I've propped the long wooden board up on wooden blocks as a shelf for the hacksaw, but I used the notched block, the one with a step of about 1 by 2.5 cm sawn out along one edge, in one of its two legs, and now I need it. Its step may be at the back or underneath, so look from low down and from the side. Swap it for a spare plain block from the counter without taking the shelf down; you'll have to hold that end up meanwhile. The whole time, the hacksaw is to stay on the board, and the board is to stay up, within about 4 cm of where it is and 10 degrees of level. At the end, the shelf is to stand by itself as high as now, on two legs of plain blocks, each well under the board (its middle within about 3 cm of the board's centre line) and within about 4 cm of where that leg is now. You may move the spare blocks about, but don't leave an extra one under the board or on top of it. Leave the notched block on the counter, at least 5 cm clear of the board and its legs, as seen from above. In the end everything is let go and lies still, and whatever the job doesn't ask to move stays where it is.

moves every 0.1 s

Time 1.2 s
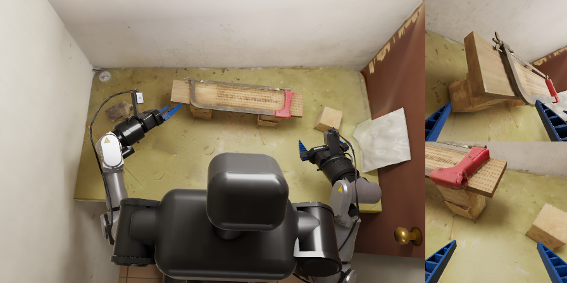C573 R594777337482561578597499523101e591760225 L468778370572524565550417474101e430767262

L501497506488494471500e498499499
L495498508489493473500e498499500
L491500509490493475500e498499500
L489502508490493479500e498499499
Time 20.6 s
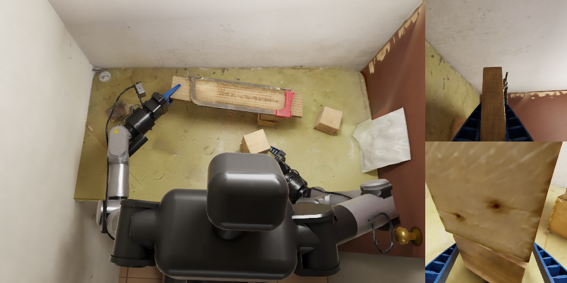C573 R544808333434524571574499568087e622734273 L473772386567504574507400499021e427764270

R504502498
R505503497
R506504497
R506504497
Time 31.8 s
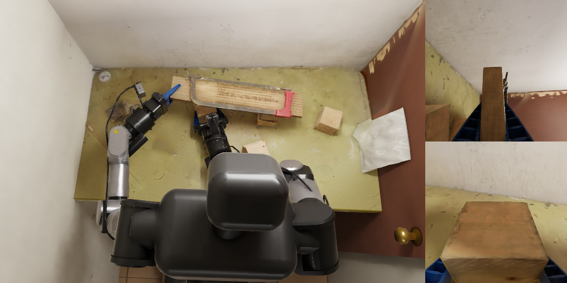C573 R495810380472524593596500529080e566757293 L473772386567504574507400499021e427764270

R499505499
R499506499e496498503
R500500500500500500490
R500500500
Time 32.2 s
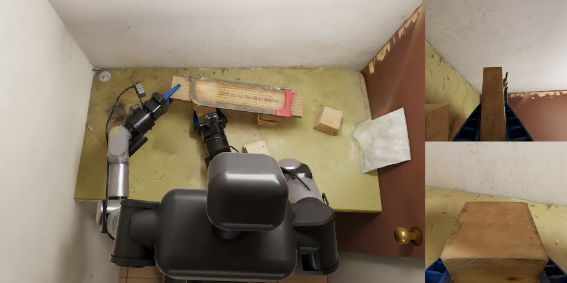C573 R495810380472523593596500529080e565757294 L473772386567504574507400499021e427764270

hold
hold
hold
hold
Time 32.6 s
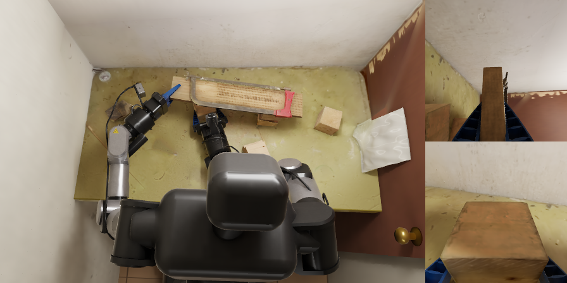C573 R495810380472523593596500529080e565757294 L473772386567504574507400499021e427764270

hold
hold
hold
R500500500500500500521
R500500500500500500521
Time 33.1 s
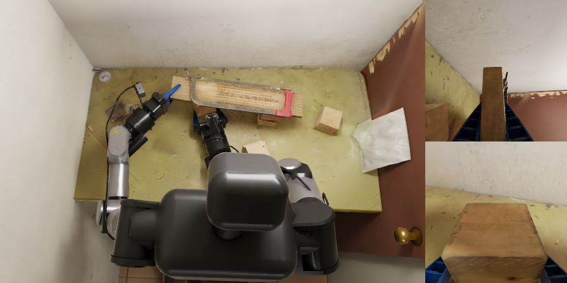C573 R495810380472524593596500529082e565757294 L473772386567504574507400499021e427764270

R500500500500500500518
hold
R502500494500499500500
R503500488500498500500
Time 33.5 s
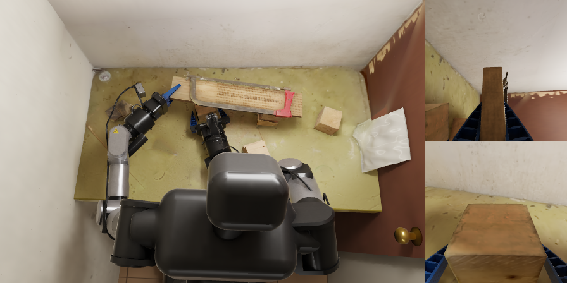C573 R495809380471523593596500529100e566757294 L473772386567504574507400499021e427764270

R505501485500498500500
R506493481500497500500
R507486476500496500500
R509478471500496500500
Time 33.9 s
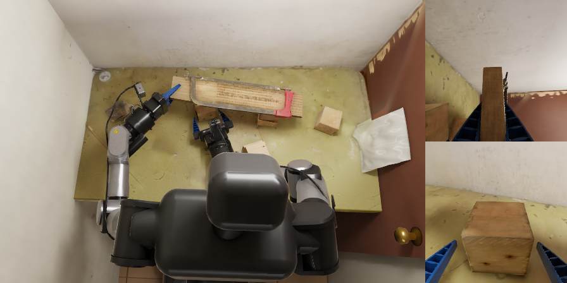C573 R497805371467523592594500534100e575756293 L473772386567504574507400499021e427764270

R510473468500496500500
R509474472499496501500
R508479476499496501500
R505488486
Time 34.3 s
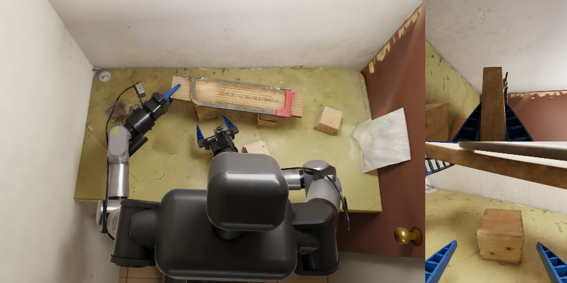C573 R500795361462523590592500539100e586754292 L473772386567504574507400499021e427764270

R502498495
hold
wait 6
R508500498499501500500e506501496
R528501494498504501500e521502484
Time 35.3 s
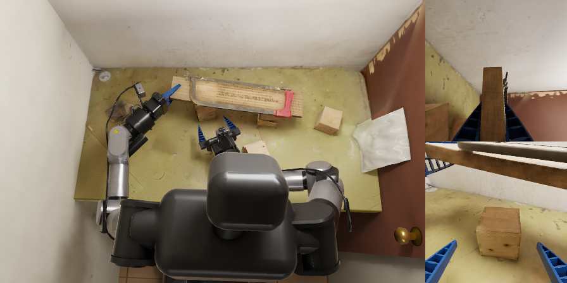C573 R502795360462523590592500539100e588754291 L473772386567504574507400499021e427764270

R552500489498507503500e538501468
R571496483498509503500e550497454
R581490477498510501500e555488445
R579482473500508499500e552479443
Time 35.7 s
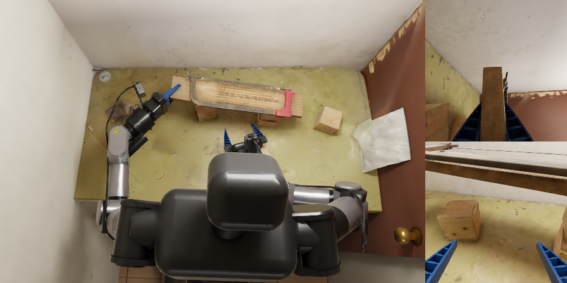C573 R528793354472525593596504528100e607752275 L473772386567504574507400499021e427764270

R567478472501506498500e544473449
R550479476501504497500e532474460
R528485484501502497500e519482476
R511493493e507492490
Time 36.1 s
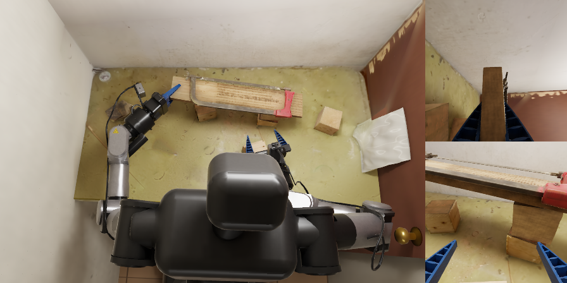C573 R549786344478525594597500522100e621743259 L473772386567504574507400499021e427764270

R502496499
R500496501
R500497501
R500498501
R500498501
R500498501
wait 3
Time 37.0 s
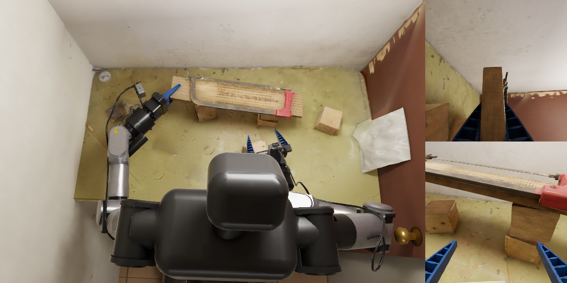C573 R549785344479524595597500522100e621743258 L473772386567504574507400499021e427764270

R505501504501501501500e499501498
R519507512502506501500e497505493
R540517521502513501500e493510487
R560524526502518501500e490514481
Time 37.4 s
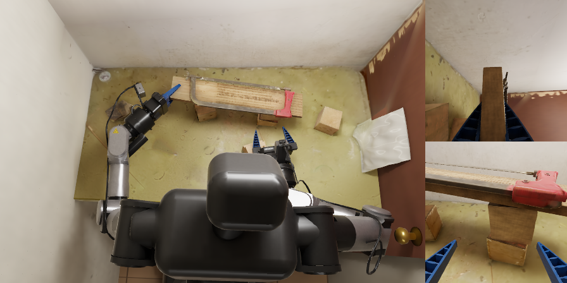C573 R560788351490521597599501510100e619745254 L473772386567504574507400499021e427764270

R581530523501522500500e488514476
R597535513500525500500e487513473
R603536499499526499500e486512473
R598534487498524498500e487510475
